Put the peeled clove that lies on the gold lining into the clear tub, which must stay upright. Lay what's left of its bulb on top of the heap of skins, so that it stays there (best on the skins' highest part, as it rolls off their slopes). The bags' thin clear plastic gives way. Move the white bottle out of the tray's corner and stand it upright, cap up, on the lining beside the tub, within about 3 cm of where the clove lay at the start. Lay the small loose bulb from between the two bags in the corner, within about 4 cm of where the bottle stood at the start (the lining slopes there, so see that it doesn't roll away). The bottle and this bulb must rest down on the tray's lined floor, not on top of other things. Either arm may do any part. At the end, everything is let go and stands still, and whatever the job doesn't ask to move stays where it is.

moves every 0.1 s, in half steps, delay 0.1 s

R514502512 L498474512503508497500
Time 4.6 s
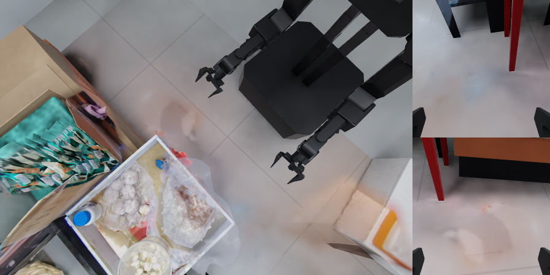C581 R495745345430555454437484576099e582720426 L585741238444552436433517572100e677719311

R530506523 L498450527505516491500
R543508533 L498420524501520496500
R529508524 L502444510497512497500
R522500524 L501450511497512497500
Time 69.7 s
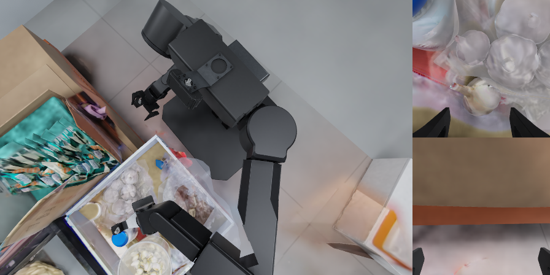C581 R414751318431556454437484576099e498705395 L444693208465594493464494593054e521619180

L497524503
L496524505
L496524507
L496524507
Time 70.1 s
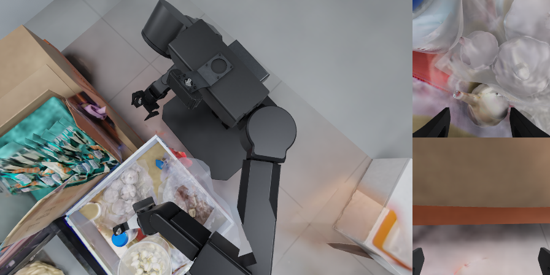C581 R414751318431556454437484576099e498705395 L443696207466594493463494593054e521621180

L495522509
L495520506
L496516507
L499510507
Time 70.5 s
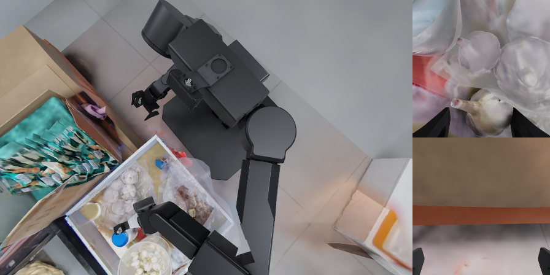C581 R414751318431556454437484576099e498705395 L443698207466594493464494593054e520622180

L499508507
L498508509
L498508509
L499506507
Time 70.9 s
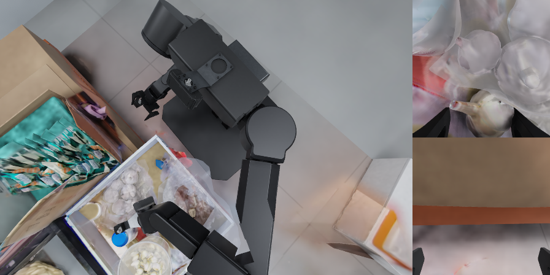C581 R414751318431556454437484576099e498705395 L443699207466594493464494593054e519622180

L499502504
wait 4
L500502500500500500495
L502502501500500500495
L500500500500500500492
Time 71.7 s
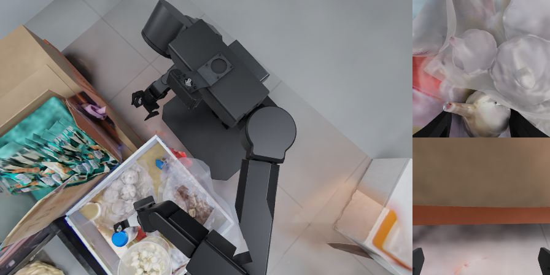C581 R414751318431556454437484576099e498705395 L443699208466594493465494593049e518622180

L502500501500500500492
L500502500500500500492
L500500500500500500492
L501500498500500500492
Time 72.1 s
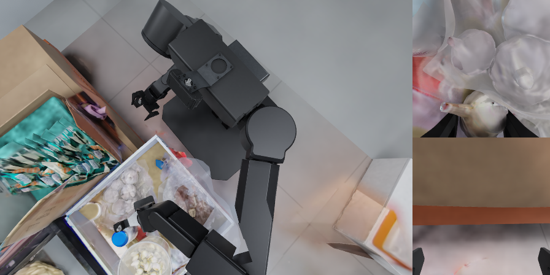C581 R414751318431556454437484576099e498705395 L442699208466594493465494593039e518622180

L501500498500500500492
L501500498500498500495
L501500498500498500495
L500500500500500500506
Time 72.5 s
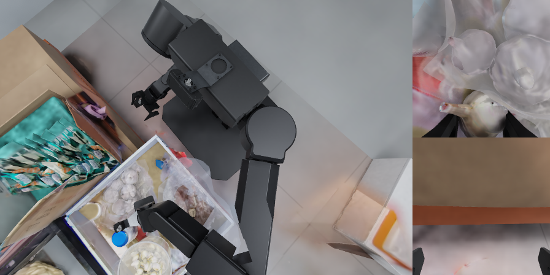C581 R414751318431556454437484576099e498705395 L442699208466594493465494593039e518622180

hold
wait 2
L502492501
L502484501
L508450506
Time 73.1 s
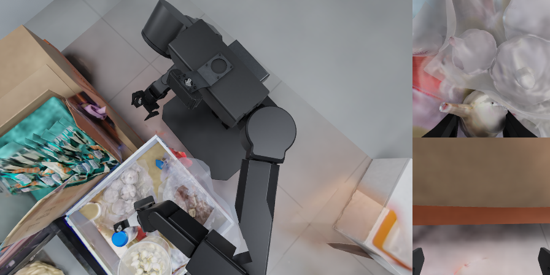C581 R414751318431556454437484576099e498705395 L443699208467594493465495593039e519621181

L512416510
L480404509501504508500
L451414503501506511500
L430452496501504511500
